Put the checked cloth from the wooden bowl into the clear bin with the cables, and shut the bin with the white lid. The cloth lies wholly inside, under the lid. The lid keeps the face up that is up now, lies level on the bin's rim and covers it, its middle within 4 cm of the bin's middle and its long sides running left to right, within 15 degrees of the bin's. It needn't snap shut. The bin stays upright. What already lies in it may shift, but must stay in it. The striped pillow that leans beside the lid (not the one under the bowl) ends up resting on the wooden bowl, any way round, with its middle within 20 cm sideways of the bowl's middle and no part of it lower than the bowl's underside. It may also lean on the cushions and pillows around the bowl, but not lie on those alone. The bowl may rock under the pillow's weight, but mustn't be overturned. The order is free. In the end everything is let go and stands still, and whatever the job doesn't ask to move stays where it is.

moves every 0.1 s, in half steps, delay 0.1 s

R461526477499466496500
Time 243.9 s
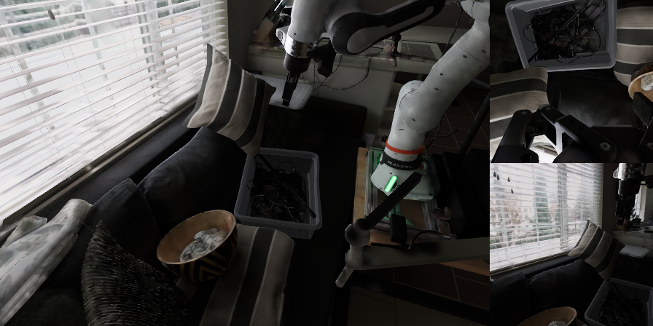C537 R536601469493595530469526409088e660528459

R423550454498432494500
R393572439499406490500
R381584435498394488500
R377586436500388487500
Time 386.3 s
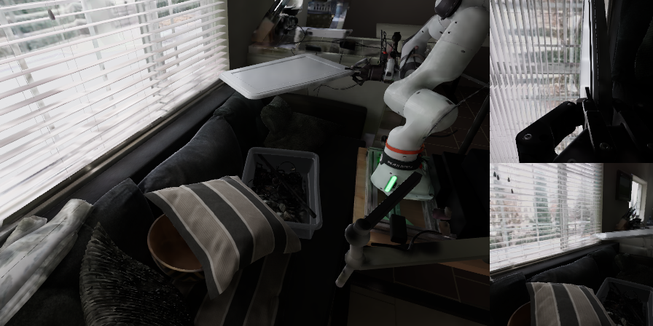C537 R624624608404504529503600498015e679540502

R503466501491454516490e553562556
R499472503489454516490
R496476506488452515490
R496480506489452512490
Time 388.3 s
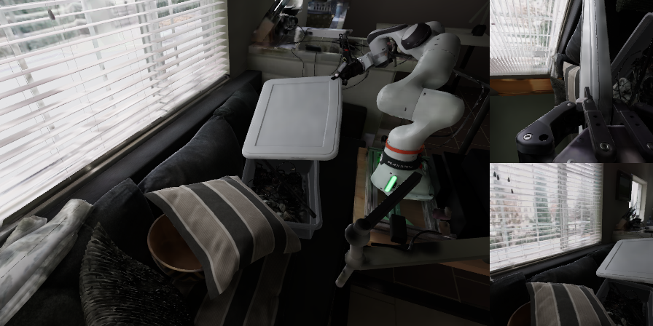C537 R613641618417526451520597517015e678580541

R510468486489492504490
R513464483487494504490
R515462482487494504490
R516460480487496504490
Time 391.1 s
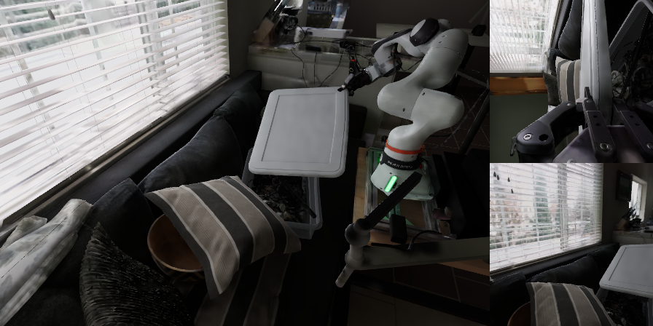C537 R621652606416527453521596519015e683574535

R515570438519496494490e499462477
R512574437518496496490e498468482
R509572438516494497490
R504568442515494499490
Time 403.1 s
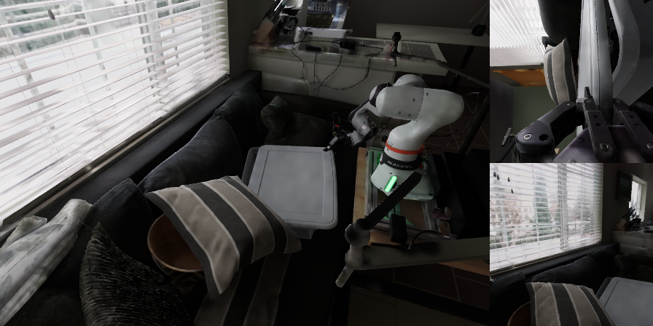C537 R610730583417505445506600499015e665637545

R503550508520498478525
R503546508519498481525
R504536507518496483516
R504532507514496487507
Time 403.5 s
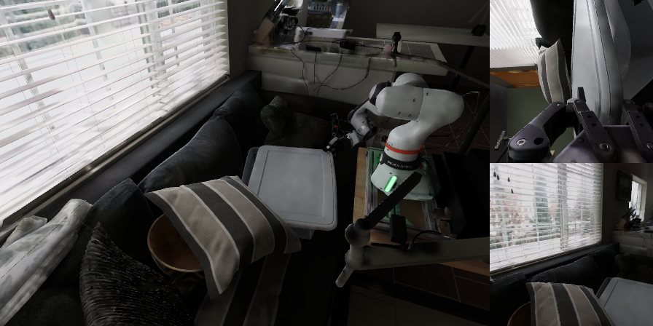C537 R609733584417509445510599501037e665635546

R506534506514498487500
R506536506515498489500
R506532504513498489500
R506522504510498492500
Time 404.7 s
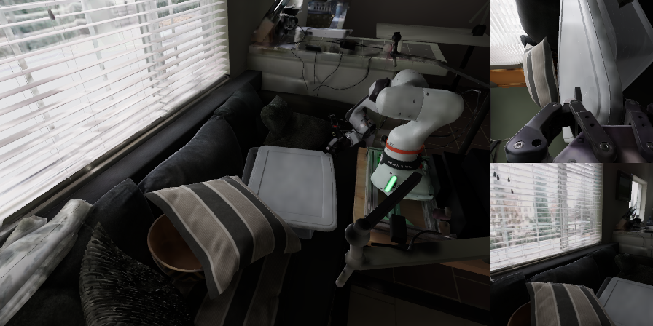C537 R610737584418518445516598508041e664631548

R537502521504504494500
R555500532508504491500
R565496542511506490500
R569490536511510488500
R567488524511512488500
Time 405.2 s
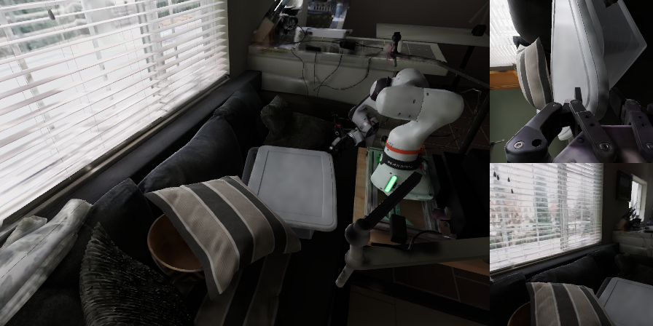C537 R617738588419525447522597512041e666629548

R554482490509518489500
R538476462506524492500
R516470442503526495500
R498464433501528497500
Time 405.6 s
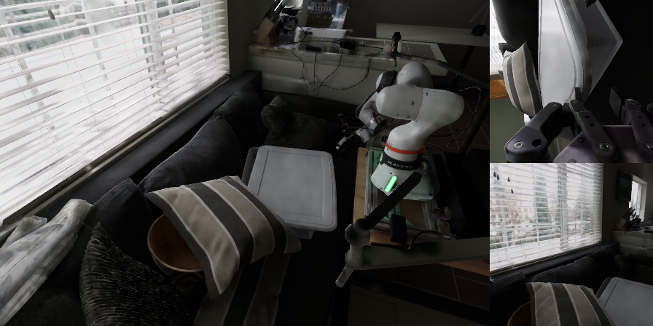C537 R626739588417534455530594515041e670620548

R491464448500522500500e515400499
R483464455500520500500e506412500
R478468465501518497500
R476474472501516497500
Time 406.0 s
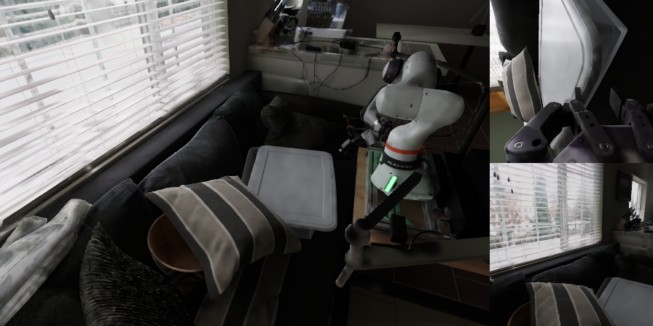C537 R626736579414535462532594513041e674608548

R479476482501512497500
R482478489500512500500
R484482495500512500500
R484484495501512502500
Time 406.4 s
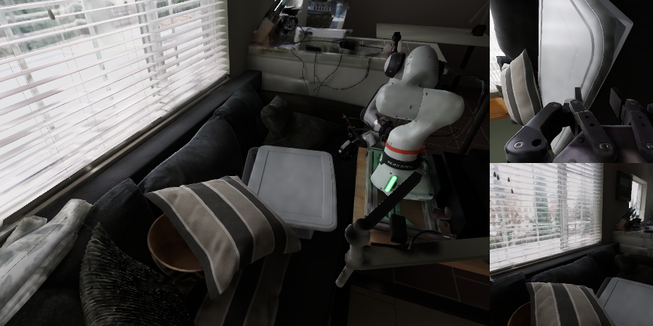C537 R624735575414537465534593512041e674602548

R485484494503512501500
R486484496503512501500
R487484498503514501500
R489484506501512502500
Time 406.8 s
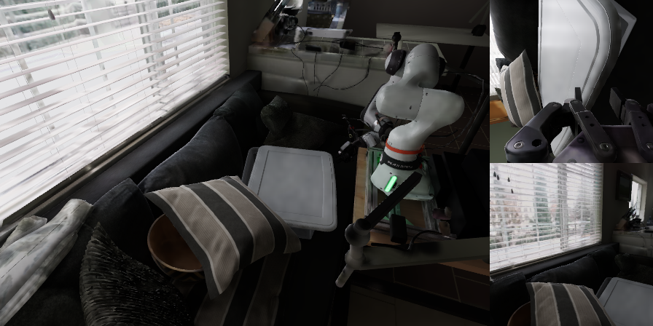C537 R623735571413537468536593512041e673599548

R491484511501510502500
R492486515501510502500
R494488519501510504500
R494488519501508504500
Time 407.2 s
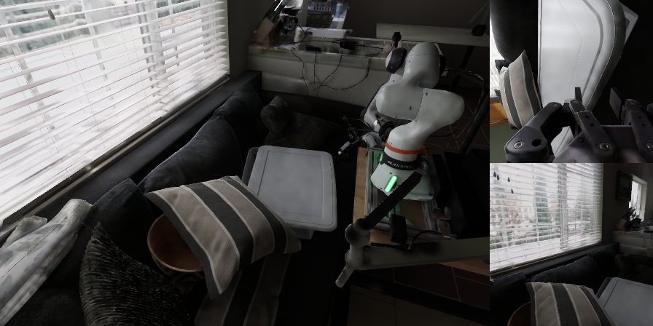C537 R623734570413538469536592511041e673597548

R494490519501508504500
R495490516501506504500
R496492512
R494494508
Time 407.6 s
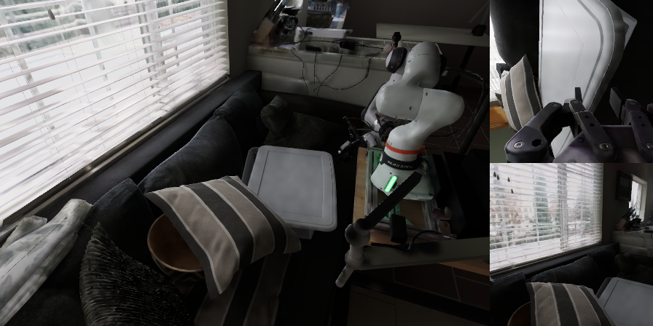C537 R623733572412538471536593511041e674597547

R495496504
R496496501
hold
hold
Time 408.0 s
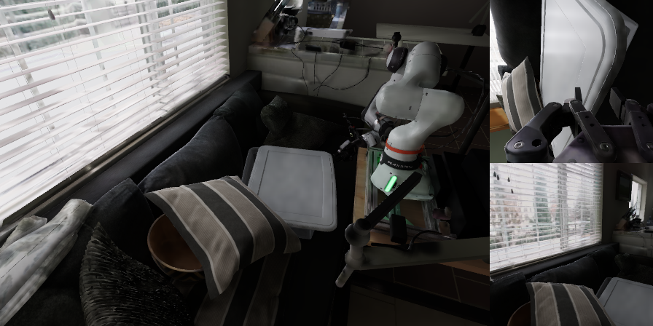C537 R622733573411537472536593511041e674597547

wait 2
R496500476
R493500454498496501500
R491500436500494500500
R492502427499492498500
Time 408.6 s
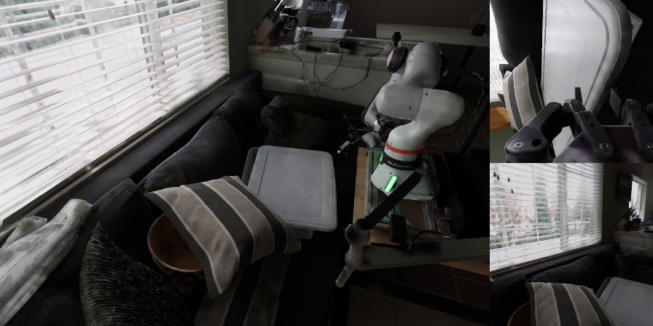C537 R621733569411536471534593510040e674596547

R487502437501492496500
R481504449503492495500
R476504472502494493500
R471504489504494492500
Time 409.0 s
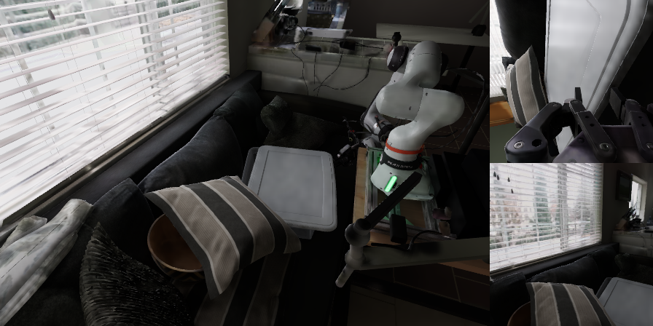C537 R618732560411534469532594510040e674595547

R467506503504496492500
R467506507504496492500
R465508508502498493500
R463510508502498493500
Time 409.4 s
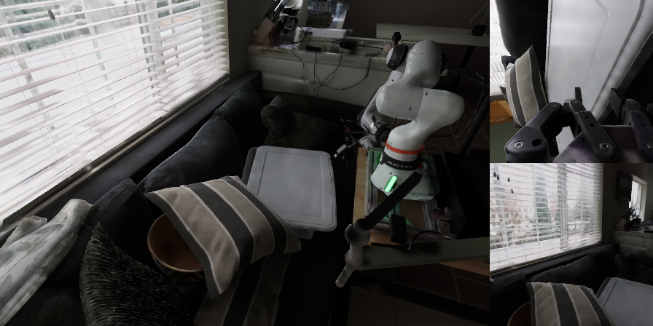C537 R613732560411534468532594511040e673594547

R461512509501498491500
R460512507499498492500
R458512508499498492500
R458512508499498492500
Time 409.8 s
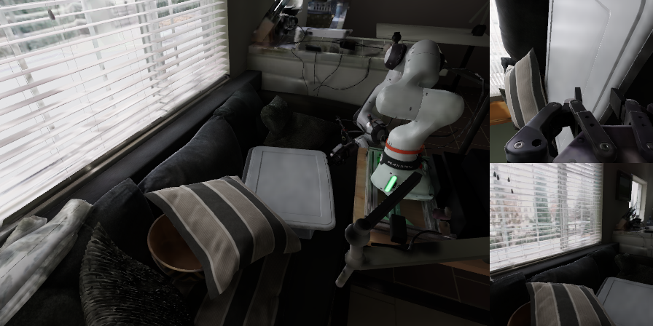C537 R608731562411534469532594513040e671594548

R458512508497498492500
R458514508497498492500
R483510506497498492500
R504508505497498492500
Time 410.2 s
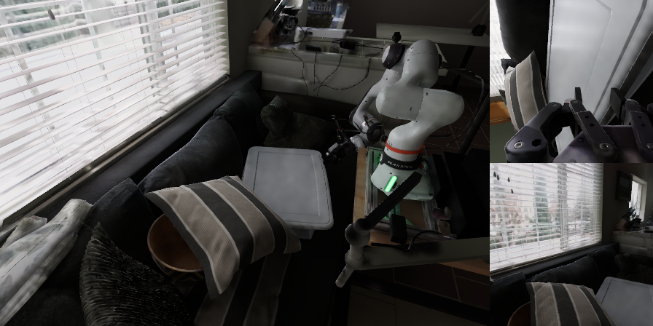C537 R603731563412534468531594513040e669594549

R519504506497500491500
R519504506497500491500
R523502507497500492500
R525500504497500492500
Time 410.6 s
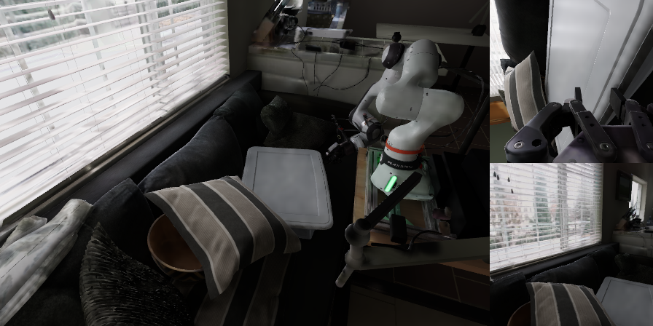C537 R604731563412535468532594513040e668593549

R527498504496498493500
R528496501496498495500
R528494501496498495500
R525492498497498497500
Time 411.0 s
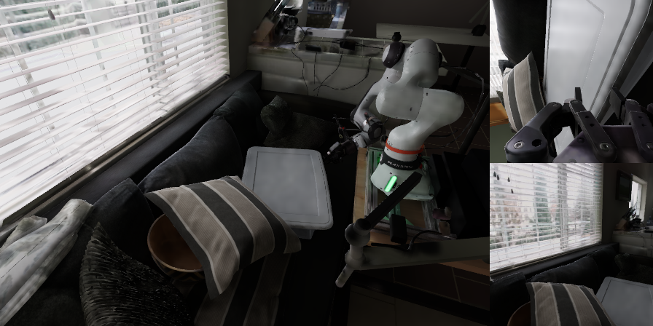C537 R606730565412536469534593514040e669593549

R520494496495496497500
R515496493495496497500e490492501
R512498492495496497500
R510500492496496495500
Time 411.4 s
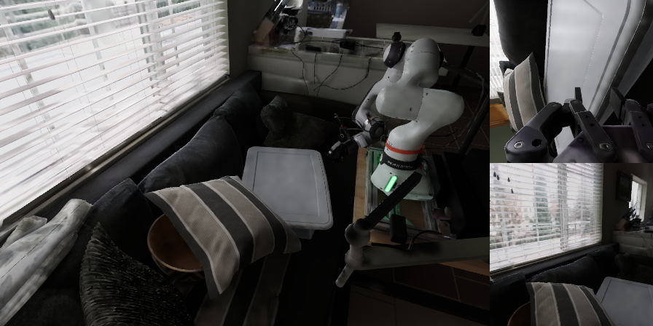C537 R608730565412536470533593513040e669592548

R509500495496496495500
R507500496496494495500
R503500495497496497500
hold
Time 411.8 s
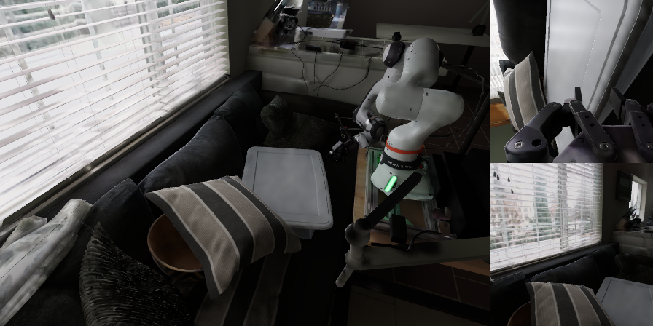C537 R609729565412536469534593512040e669592548

hold
hold
hold
hold
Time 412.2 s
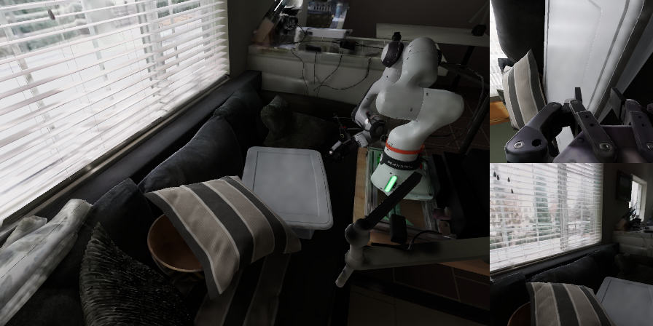C537 R609730564413537467535593512040e667591549

hold
hold
hold
R498478507500498500500
R495458510
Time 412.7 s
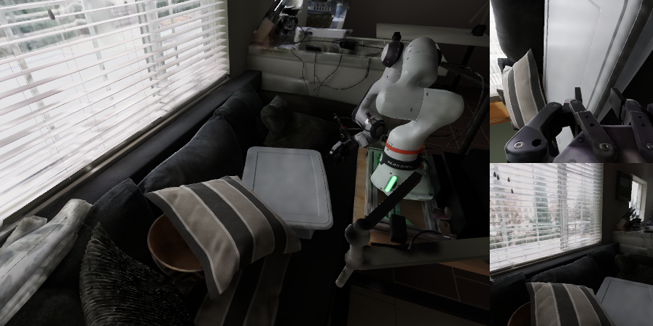C537 R609730564413537467535593512040e667590548

R492416520502496499494
R487382525503494497494
R473356520506488494492
R461344509509482490500
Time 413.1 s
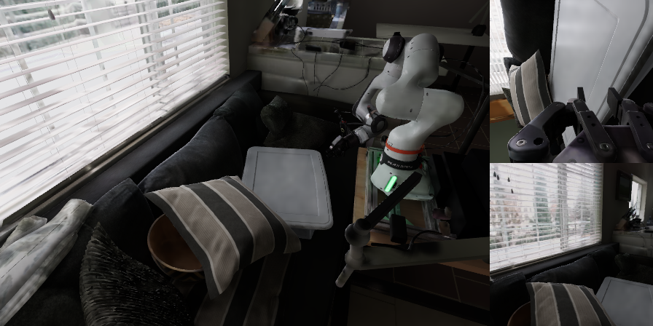C537 R608720567413536466534593513034e666584547

R426356474514468485494
R397372444519458481500
R366402410525446479494
R350428394530442475500
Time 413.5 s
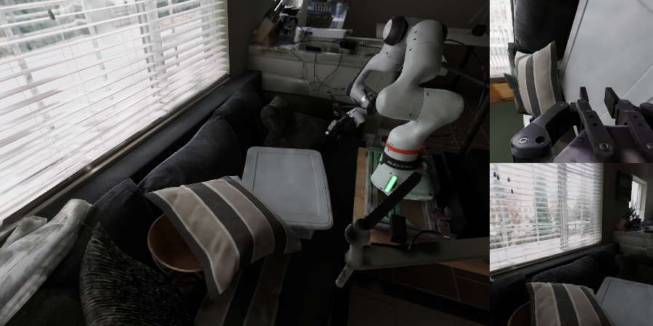C537 R598698566420541455534591524027e657566540

R351448384533438474494
R356454380536438475500
R369460375538438481495e385420410
R379464372541438484500e396428404
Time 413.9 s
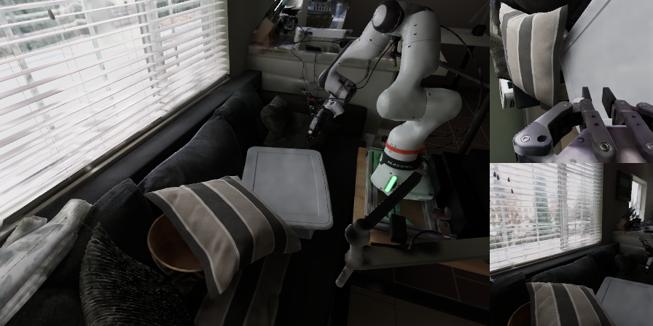C537 R573689549443554439530583546021e640552531

R391472366542436488495
R398476359546434491500
R404480353545434495495
R408482352546434499500
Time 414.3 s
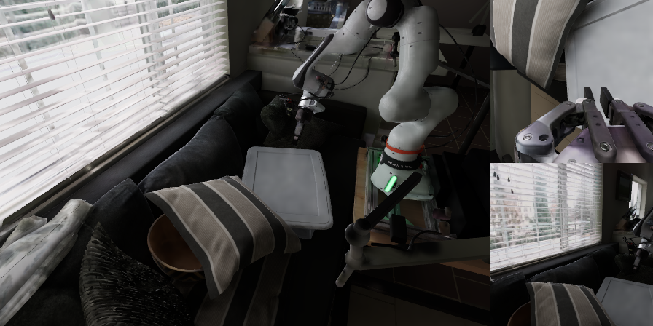C537 R554684527469568434513572568015e625544519

R415484347546434504494
R420486343544434506500
R431486340544434511494
R438488335543432515500
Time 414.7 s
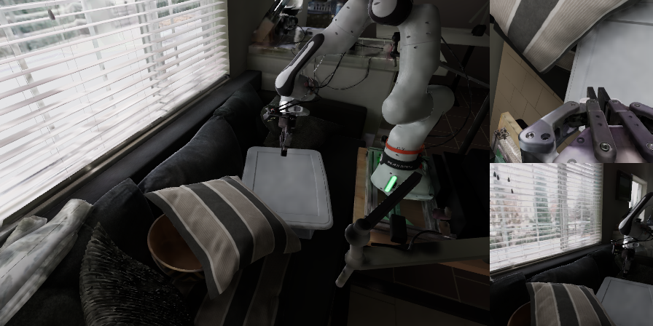C537 R540682501491581442485557581009e616539506

R448488332541432520495
R453488330539432523500
R457490329536432524500
R458490326536432526500
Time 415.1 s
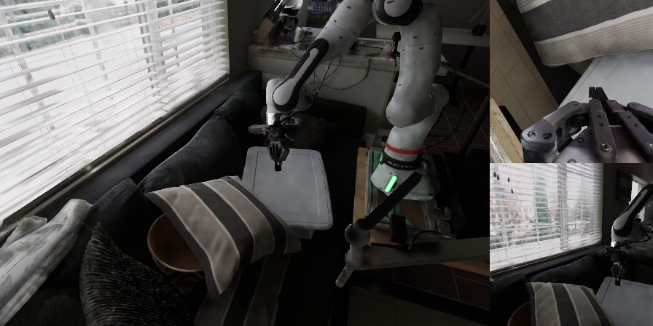C537 R533681473504590457451539577004e611537494

R457496322531432530500e469498422
R458500318527434531500
R461506315524434532490
R460512313520432533496
